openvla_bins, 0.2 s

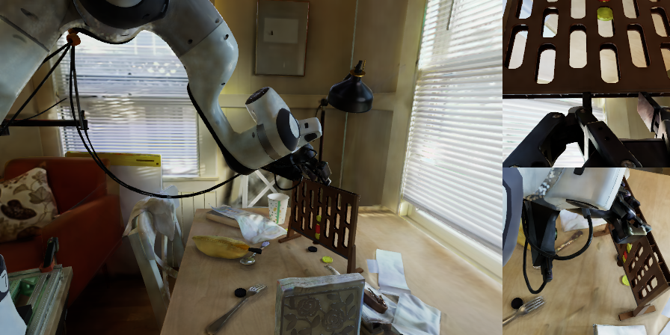R 211 37 861, 58 61 54, -55 -20 81, 50. Camera 488, 2 -97 -23

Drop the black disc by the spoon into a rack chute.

127 127 126 128 128 128 148
